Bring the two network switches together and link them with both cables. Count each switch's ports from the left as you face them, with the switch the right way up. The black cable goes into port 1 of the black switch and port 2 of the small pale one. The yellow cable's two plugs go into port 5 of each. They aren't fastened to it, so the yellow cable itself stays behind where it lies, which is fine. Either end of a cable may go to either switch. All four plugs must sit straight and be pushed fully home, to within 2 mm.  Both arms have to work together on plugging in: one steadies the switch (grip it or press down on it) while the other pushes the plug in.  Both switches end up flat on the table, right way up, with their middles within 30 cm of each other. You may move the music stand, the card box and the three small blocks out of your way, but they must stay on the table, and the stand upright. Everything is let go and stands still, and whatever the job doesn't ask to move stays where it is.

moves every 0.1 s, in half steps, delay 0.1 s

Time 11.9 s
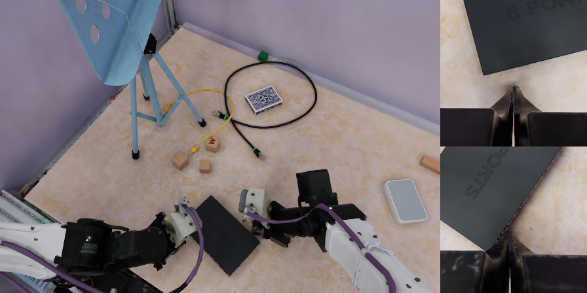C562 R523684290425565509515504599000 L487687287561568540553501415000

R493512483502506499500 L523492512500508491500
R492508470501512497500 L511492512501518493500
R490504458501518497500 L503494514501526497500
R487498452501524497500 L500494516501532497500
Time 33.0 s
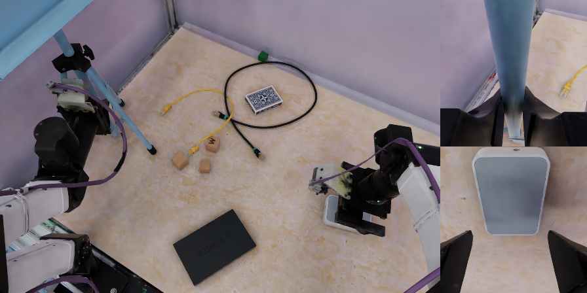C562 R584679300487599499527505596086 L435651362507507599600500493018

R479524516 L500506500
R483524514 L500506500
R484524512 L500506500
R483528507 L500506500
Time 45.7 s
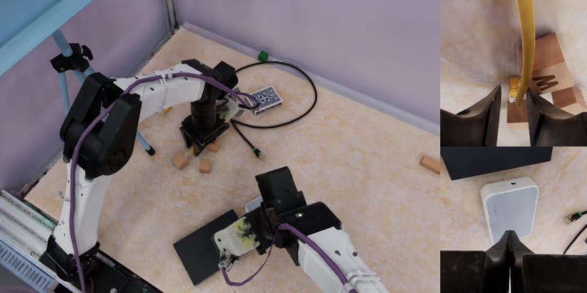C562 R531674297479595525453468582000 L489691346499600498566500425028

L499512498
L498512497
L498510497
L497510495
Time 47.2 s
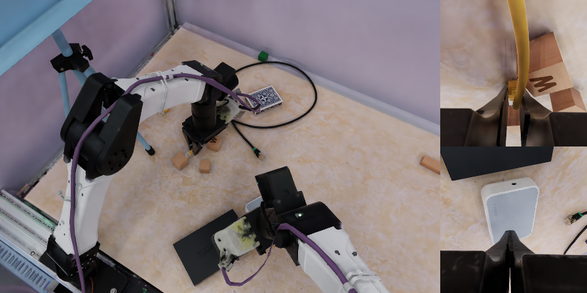C562 R531674297479595525453468582000 L489691346500600498565499424012

L495486498499500503489
L495470498499500503489
L496454500
L497440502
R497512499 L498426505
R496526500 L498420505
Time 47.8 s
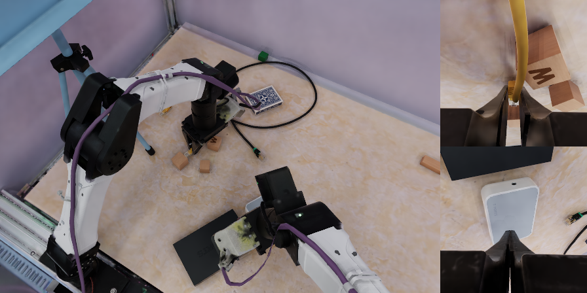C562 R531674297479595525453468582000 L489688346499600497565499424012

R496536500 L503422494503488501490
R497546499 L510426485503478501490
R497548495 L528426468503454501490
R498546492 L543424455504432500490
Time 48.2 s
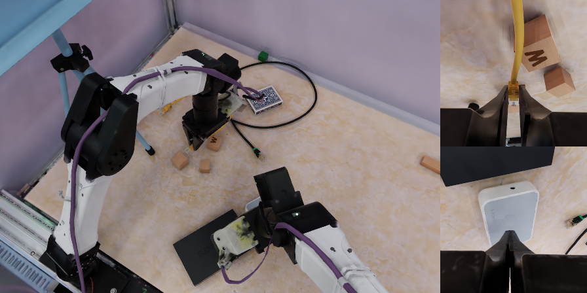C562 R531678298479595525453468582000 L491683344498600495569498427012

R498540492 L554430449506414499490
R498536492 L556436445506404499490
R500534491 L556442445508398498490
R500536491 L559446446508396498490
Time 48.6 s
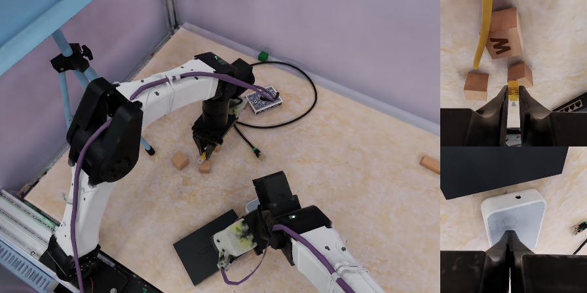C562 R531682298479594526453467582000 L499681336497600495590500456012

R500530491 L559450446508396498490
R500524491 L558458444506394499490
R501524486 L555468444506394499490
R502524483 L555474446506392499490
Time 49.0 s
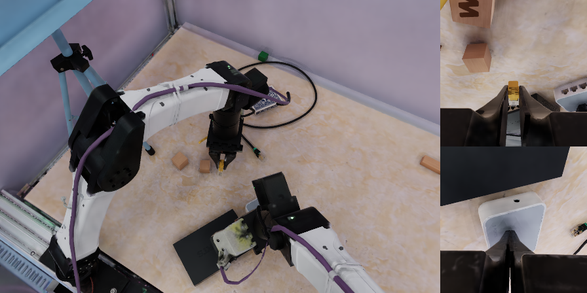C562 R530683299479594527453466582000 L508679327497600495600503497012

R502524483 L552478454508400498490
R504524482 L550480467510408497490
R503522480 L541478484510428494490
R504522479493500499500 L531476494510442494490
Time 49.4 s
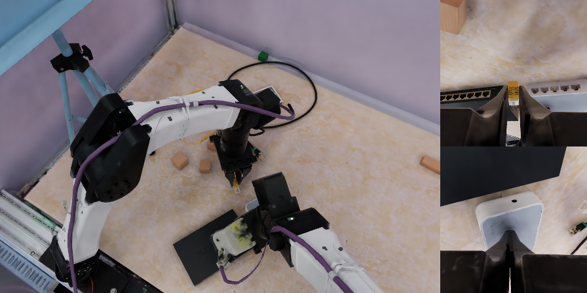C562 R530683300479593529453464581000 L515682319496600494593506535012

R503522477492500498500 L519470505510460494490
R503522477490500499500 L510464510508474493490
R503522477490500499500 L504462511508482493490
R503522477490500499500 L500462509508488493490
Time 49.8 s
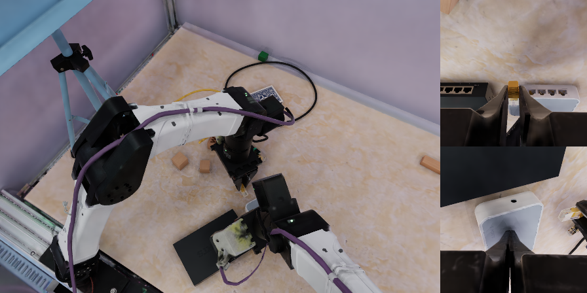C562 R530683300479593530453464581000 L517683318497600495588505547012

R503522477490500499500 L500462509509490495490
R503522477490500499500 L500462509507492496490
R503522477490500499500 L500466509507494496490
R505522476490500499500 L498476505503496498490
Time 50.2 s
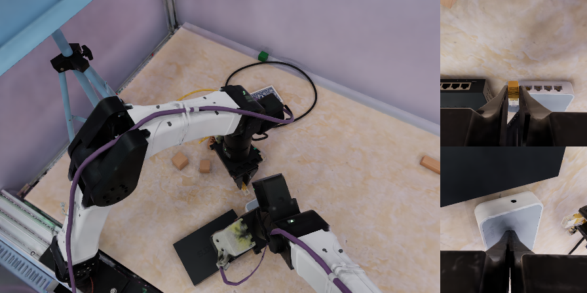C562 R530683300478593530453463580000 L518680319500600497587502550012

R505522476490500499500 L496488505
R505522476487500498500 L496496505
R505522476487500498500
R505522476487500498500
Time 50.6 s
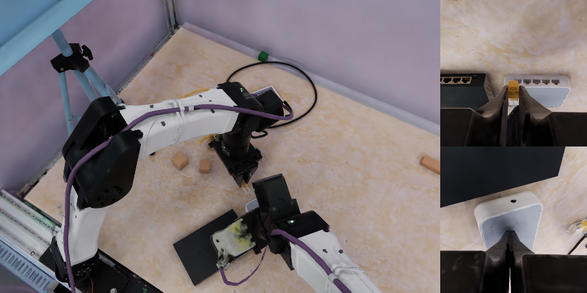C562 R530683300478593530453463580000 L517678319500600498586501551012

R505522476487500498500
R505522476487500498500 L500504500
R505522476487500498500 L500506500
R505522476487500498500 L500506500
R505522476487500498500 L502506499
R505522476487500498500 L502506499
R505522476487500498500 L502504499
R505522476487500498500 L500504500
R505522476487500498500 L499524507
R505524476487500498500 L501544513501504502490
R505524476487500498500 L499562519499506503490
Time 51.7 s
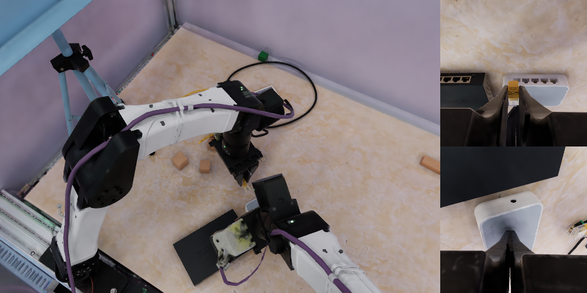C562 R530683300478593530453463580000 L518678320500600499586500550012

R505524476487500498500 L498572522500506504490
R505524476487500498500 L492566518500506504490
R505524476487500498500 L492550511
R505524476487500498500 L495534503
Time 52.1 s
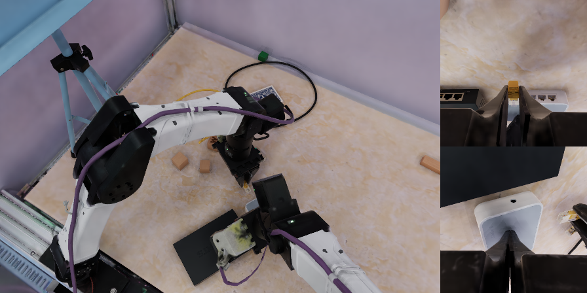C562 R530683300478593530453463580000 L518685322499600499588502548012

R505524476487500498500 L498526497
R505524476487500498500 L497524490
R505524476487500498500 L500522484
R505524476487500498500 L501520481
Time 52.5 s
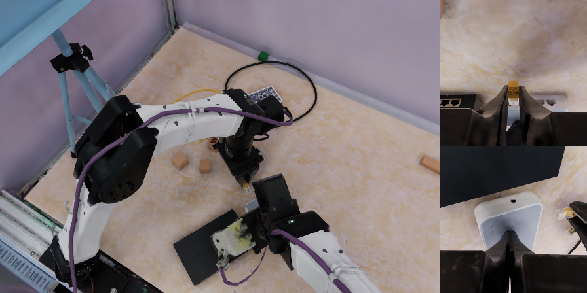C562 R530683300478593530453463580000 L519686322500600499588501548012

R505524476487500498500 L502520478
R505524476487500498500 L504518475
R505524476487500498500 L503518477
R505524476487500498500 L502518478
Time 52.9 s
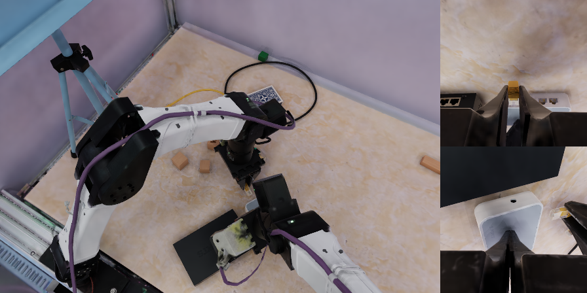C562 R530683300478593530453463580000 L520686320500600499589501547012

R503524477487500498500 L502516478
R505524476487500498500 L501516481
R505524476487500498500 L499514487
R505524476487500498500 L499514489
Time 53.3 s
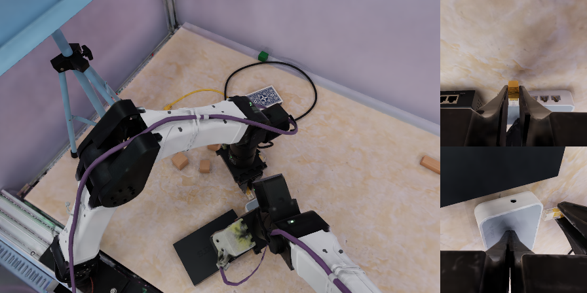C562 R530683300478593530453463580000 L521687318499600499589501546012

R505524476487500498500 L496514493
R505524476487500498500 L496514493
R505524476487500498500 L496514493
R505524476487500498500 L496512493
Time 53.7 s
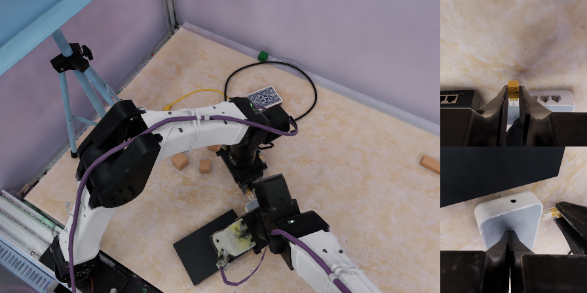C562 R530683300478593530453463580000 L520687318499600499588502547012

R505524476487500498500 L500506496
R505524476487500498500
R505524476487500498500
R503524477487500498500
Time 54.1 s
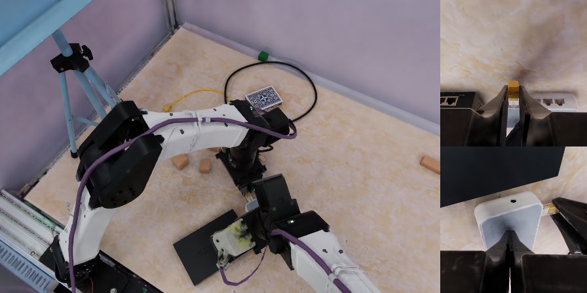C562 R530683300478593530453463580000 L520688317499600499588502548012

R505524476487500498500
R505524476487500498500
R505524476487500498500
R505524476487500498500 L499502498
R505524476487500498500 L498504497
R505524476487500498500 L498504497
R505524476487500498500 L498504497
R505524476487500498500 L501504497
R505524476487500498500 L501502497
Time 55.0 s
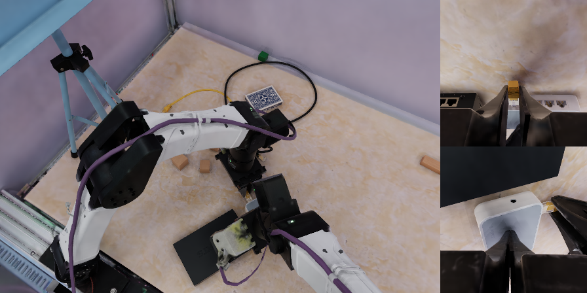C562 R530683300478593530453463580000 L520689317498600499588502548012

R505524476487500498500 L499504498
R505524476487500498500 L499504498
R505524476487500498500 L499502498499504498490
R505524476487500498500 L499502498499508498490
R503524477487500498500 L499502498499500498490
R503522480490500499500 L499502498499492498490
R503522480490500499500 L500502496499494498490
R503522480490500499500 L500502496499500498490
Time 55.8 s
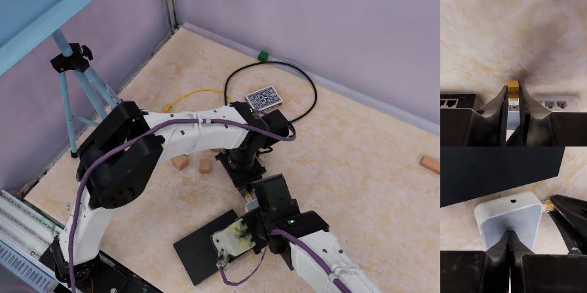C562 R530683300478593530453463580000 L520689317498600499587502549012

R503522480490500499500 L500502496
R503522480490500499500 L500502496
R503522480490500499500 L500502496
R503522480490500499500 L500502496
R503522480490500499500 L500502496
R503522480490500499500 L500502496
R503522480490500499500 L500502496
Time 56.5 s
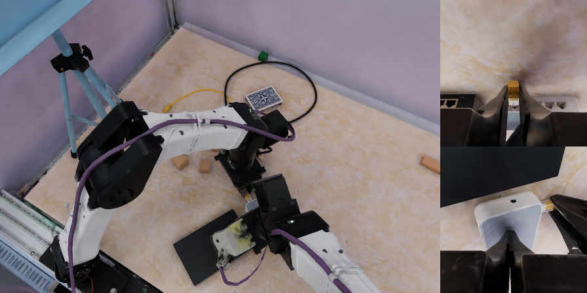C562 R530683300478593530453463580000 L520689317499600500587501549012

R503522480490500499500 L500502496
R503522480490500499500 L500502496
R503522480490500499500 L500502496
R503522480490500499500 L500502496
R503522480490500499500 L500500496
R503522480490500499500 L500502496
R503522480490500499500 L501500497
R503522480490500499500
R503522480490500499500 L503498496
R503522480490500499500 L503498498
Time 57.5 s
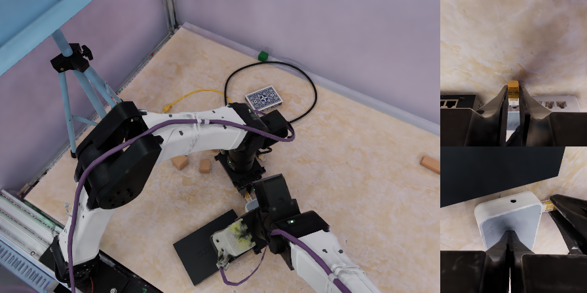C562 R530683300478593530453463580000 L520689317499600500588501548012

R503522480490500499500 L502498499498496501490
R503522480490500499500 L502498499498490501490
R503522480490500499500 L502498499498498501490
R503522480490500499500 L502498499498508501490
R503522480490500499500 L502498499498504501490
R503522480490500499500 L503498496498500501490
R503522480490500499500 L503498496
R503522480490500499500 L503498496
R503522480490500499500 L503498496
R503522480490500499500 L503498496
R503522480490500499500 L503498496
R503522480490500499500 L503498496
R503522480490500499500 L503498496
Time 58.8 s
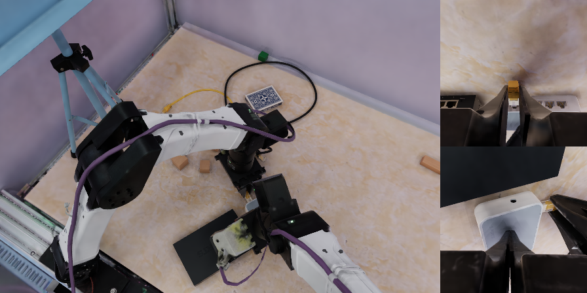C562 R530683300478593530453463580000 L520689317499600500588501547012

R503522480490500499500
R503522480490500499500
R503522480490500499500
R503522480490500499500
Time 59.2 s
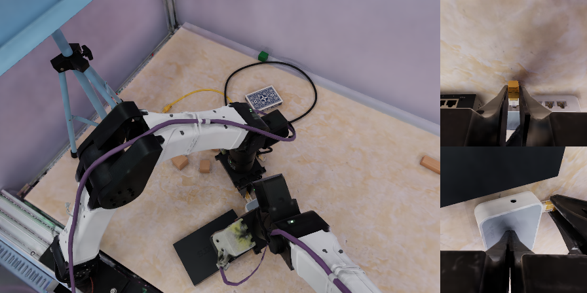C562 R530683300478593530453463580000 L520689317498600499588502548012

R503522480490500499500
R503522480490500499500
R503522480490500499500 L502498499
R503522480490500499500 L503498498
R503522480490500499500 L503498498
R503522480490500499500 L503498498
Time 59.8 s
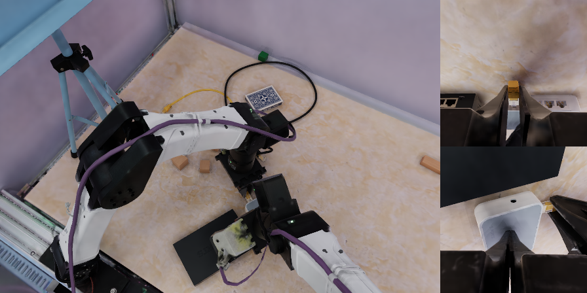C562 R530683300478593530453463580000 L521689316499600498588502548012

R503522480490500499500 L498498505501494502490
R503522480490500499500 L493494513504486503490
R503522480490500499500 L493494516504496503490
R503522480490500499500 L493494516504510503490
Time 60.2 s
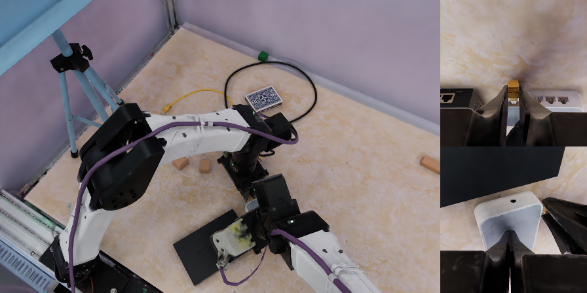C562 R530683300478593530453463580000 L521689314499600497587503550012

R503522480490500499500 L494498515504502500490
R503522480490500499500 L494500515504490500490
R503522480490500499500 L493500516504498500490
R503522480490500499500 L493500516504510500490
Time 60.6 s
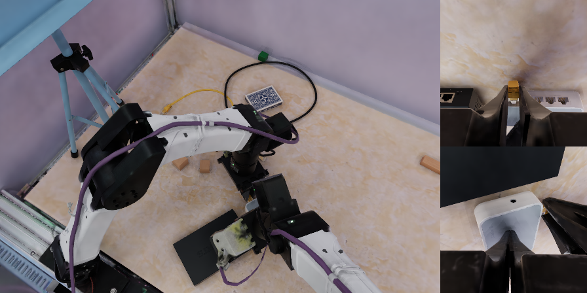C562 R530683300478593530453463580000 L521689314498600497587503549012

R503522480490500499500 L494498515506508499490
R503522480490500499500 L494498515504502500490
R503522480490500499500 L494498515
R503522480490500499500 L494498515
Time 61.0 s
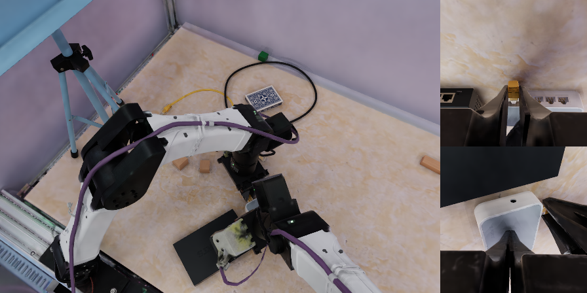C562 R530683300478593530453463580000 L521689314498600497588503548012

R503522480490500499500 L494498515
R503522480490500499500 L493498513
R503522480490500499500 L493498513
R503522480490500499500 L495498512
R503522480490500499500 L497498511
R503522480490500499500 L498498508
R503522480490500499500 L497498506
R503522480490500499500 L497498506
R504522479490500499500 L497498506
R503522480490500499500 L498498505
R503522480490500499500 L498498505
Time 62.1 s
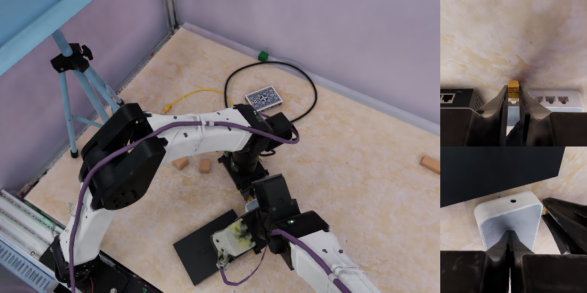C562 R530683300478593530453463580000 L522689314499600497588503547012

R503522480490500499500 L498498505
R503522480490500499500 L498498505
R503522480490500499500 L498498505
R503522480490500499500 L497498504
R503522480490500499500 L497498504
R503522480490500499500 L501500502
R503522480490500499500 L501500497
R503522480490500499500 L503500494
R503522480490500499500 L504500491
R503522480490500499500 L504500491
R503522480490500499500 L504500491
R503522480490500499500 L505500493
R503522480490500499500 L505500493
R503522480490500499500 L503500494
R503522480490500499500 L503500496
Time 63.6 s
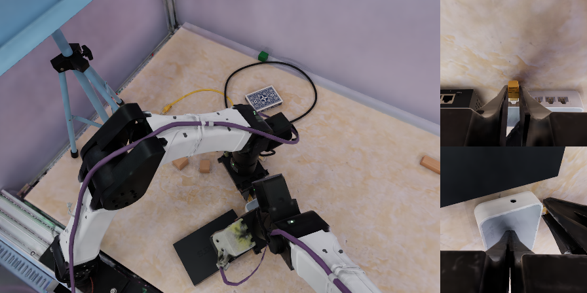C562 R530683300478593530453463580000 L521689314498600498588502547012

R503522480490500499500 L503502496
R503522480490500499500 L503502496
R503522480490500499500 L503502496
R503522480490500499500 L503502496
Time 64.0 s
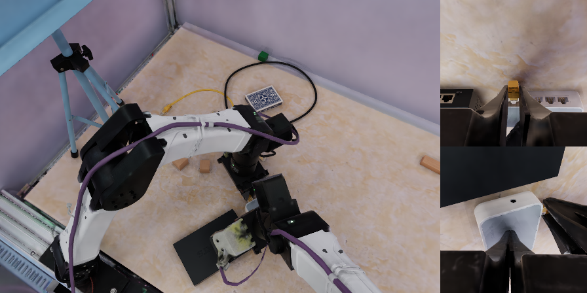C562 R530683300478593530453463580000 L521689314498600499588502548012

R503522480490500499500 L503502496
R503522480490500499500 L503502496
R503522480490500499500
R503522480490500499500
R503522480490500499500
R503522480490500499500 L503502494
R503522480490500499500 L506502490
R503522480490500499500 L507502492
R503522480490500499500 L505502493
R503522480490500499500 L505502493
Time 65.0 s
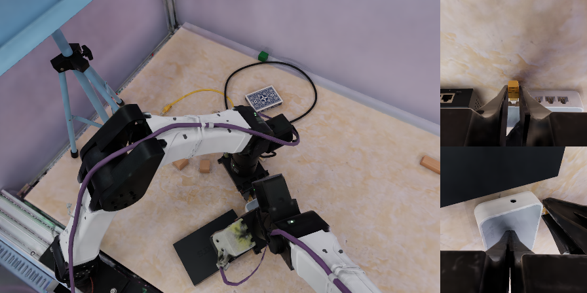C562 R530683300478593530453463580000 L521689314498600499587502548012

R503522480490500499500 L505502493
R503522480490500499500 L505502493
R503522480490500499500 L505502493
R503522480490500499500 L505502493
R503522480490500499500 L505502493
R503522480490500499500 L505502493
R503522480490500499500 L505502493
R503522480490500499500 L503502494
R503522480490500499500 L503502494
R503522480490500499500 L503502494
R503522480490500499500 L504502495
R503522480490500499500 L503502494
R503522480490500499500 L503502494
R503522480490500499500 L503502494
R503522480490500499500 L503502494
R503522480490500499500 L502502495
R503522480490500499500 L502502495
R503522480490500499500 L503500494
R503522480490500499500 L503498494
R503522480490500499500 L505498493
R503522480490500499500 L507496492
R503522480490500499500 L505496493
R503522480490500499500 L507496492
R503522480490500499500 L507496492
R503522480490500499500 L507496492
R503522480490500499500 L507496492
R503522480490500499500 L505496493
R503522480490500499500 L507496492
R503522480490500499500 L507496492
R503522480490500499500 L505496493
R503522480490500499500 L507496492
R503522480490500499500 L507496492
R503522480490500499500 L507496492
R503522480490500499500 L505496493
R503522480490500499500 L507498492
R503522480490500499500 L507502492
R503522480490500499500 L506504490
R503522480490500499500 L506508490
R503522480490500499500 L506508490
R503522480490500499500 L503506489
R503522480490500499500 L503508489
R503522480490500499500 L503506489
R503522480490500499500 L503506489
R503522480490500499500 L503506489
R503522480490500499500 L503506489
R503522480490500499500 L503506489
R503522480490500499500 L503508489
R503522480490500499500 L503508489
R503522480490500499500 L503506489
R503522480490500499500 L503506489
R503522480490500499500 L503506489
R503522480490500499500 L502504495497502499514
R503522480490500499500 L500502500497502499512
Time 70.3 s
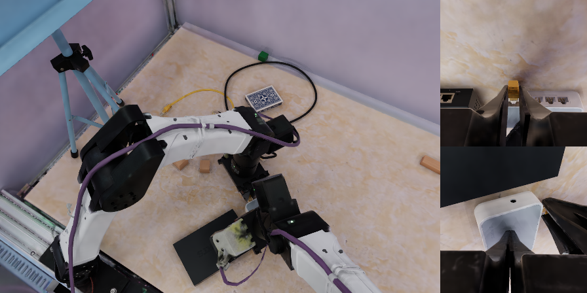C562 R530683300478593530453463580000 L521689314497600500587502549012

R503522480490500499500 L500484500497502499511
R503522480490500499500 L494464510
R501504490490500499500 L494446510
R500486500490500499500 L496428509
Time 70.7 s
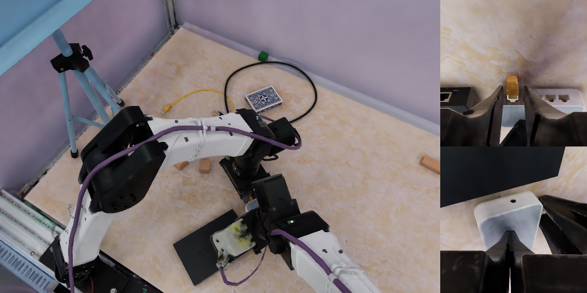C562 R530683300478593530453463580000 L522688313498600500588502548023

R500474500490500499500 L494418510
R500464500491500500500 L492412509
R500452500 L475424525500508500500
R499440503 L458436544501516502500
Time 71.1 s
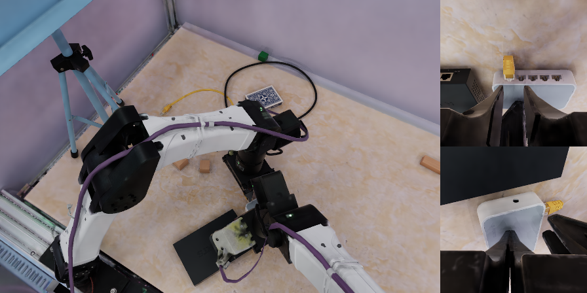C562 R531683298480595524452470582000 L524681312499600498588502547023

R495430512 L427444582503536501505
R493418520510500506500 L403446617504552500505
R490408531515502506500 L383450646506566499500
R490400535518502508500 L377454652506574499500
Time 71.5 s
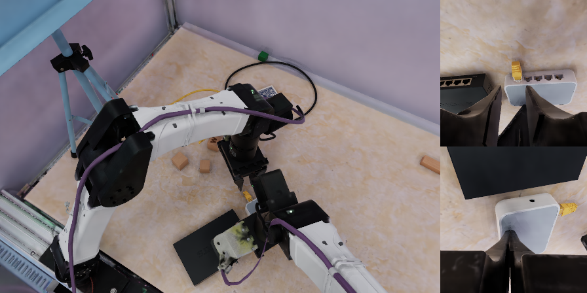C562 R532681295482597517451476584000 L516678323499600497595502533028

R476406523517502506500 L377462645507582501500
R463416507515500506500 L375476637506588503500
R430422477510500501500 L371492634504590507500
R405422457506500499500 L367500635501590511500
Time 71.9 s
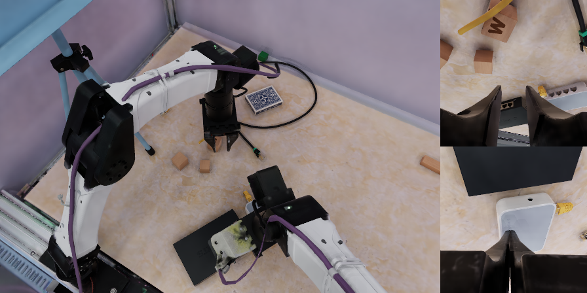C562 R528679292483598513450480584000 L502673344503600501600497499028

R392424444505502497500 L368502636501588511500
R392430439505504497500 L368498636502588508500
R411442449505508497500 L367508630502586508500
R425452460505512497500 L367516626500586509500
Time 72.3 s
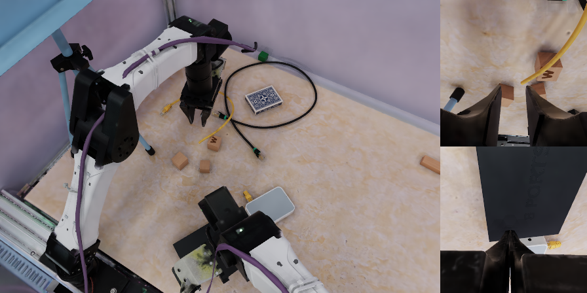C562 R510678278487599506444488582000 L488675364502600502593499463028

R447458484509512500500 L376528609499578507500
R462468501510512501500 L387532596498570508500
R478468515511510503500 L408526565497554506500
R484462525515510506500 L427514550498542505500
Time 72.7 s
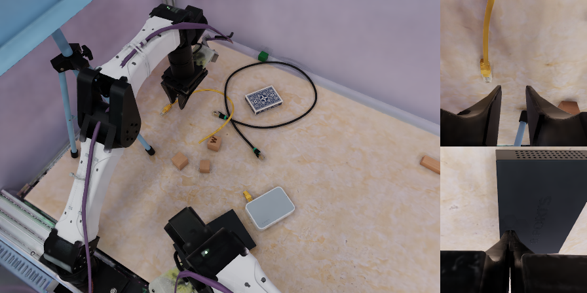C562 R505678272491600503446493584000 L475681379501600503577501437028

R487458530516508507500 L446500526498528505500
R484456532516506507500 L458492515497518504500
R484456532517504509500 L462490510499510503500
R484456532517504509500 L462492510
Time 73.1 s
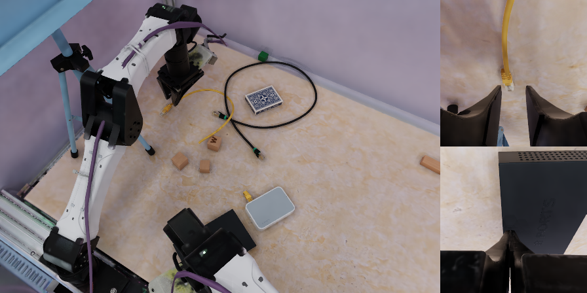C562 R505678272491600503447493585000 L473682381501600502570501429028

R484458529516502507500 L464494509
R489466522513502507500 L464494509
R493472516509500504500 L467494507
R497480506506500503500 L476496507
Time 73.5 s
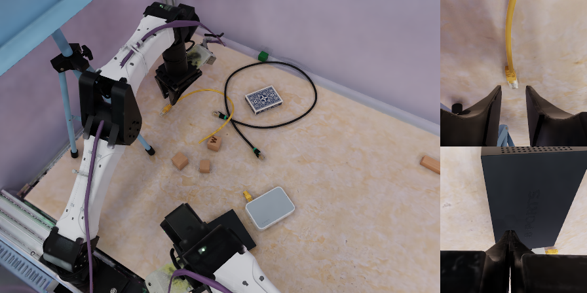C562 R504675275490599507448489585000 L470682382500600501569501428028

R496484505 L489496504
R497490502 L499496503
R498496501 L505496502
L505498502
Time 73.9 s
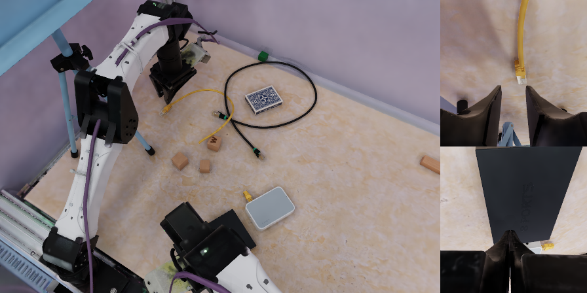C562 R504673275489599509449486585000 L468681382500600502569501428028

L504502500
L503506496
L503508496
L501506497
L501506497
L499506498
L499506498
L499506498
L500504500
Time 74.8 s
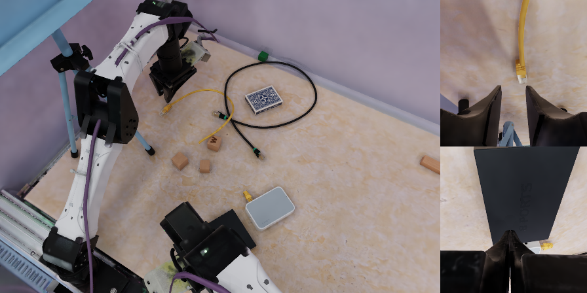C562 R503673275489599510449486585000 L468681382500600501569501428028

R499504498
hold
L501496502
L502492503
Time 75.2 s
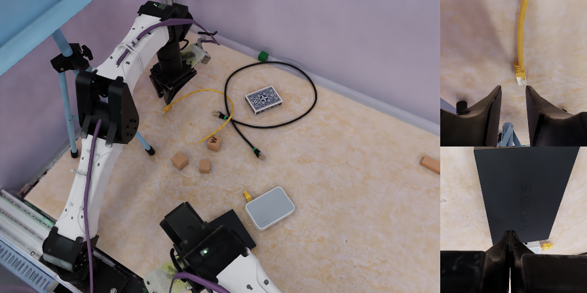C562 R503673275489599510449486585000 L468682382500600500569500428028

L502492503
L501492502
L501510497500488500500
L500524491498478501500
L499532487497474502500
L501526490500476500500
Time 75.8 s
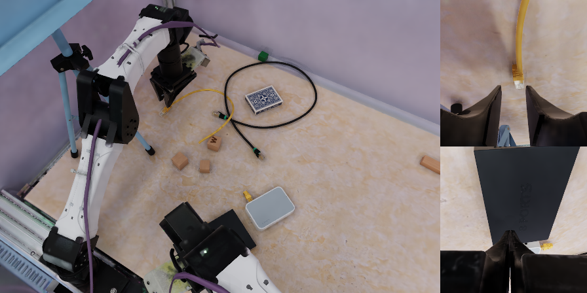C562 R503673275489599510449486585000 L467687380498600496573498432028

L503510501506480499500
L503502505508484498500
L504492507508488498500
L506498506505492497500
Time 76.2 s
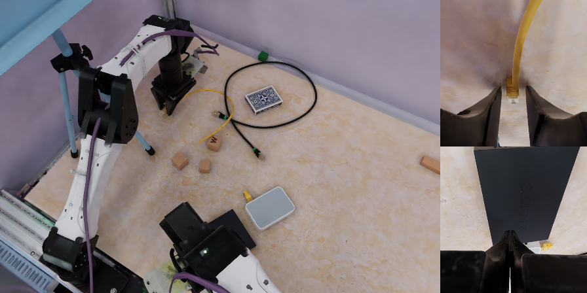C562 R503673275489599510449486585000 L467691379498600495578499437028

L504504503505494497500
L504510503505496497500
L505512504503496498500
L505512504
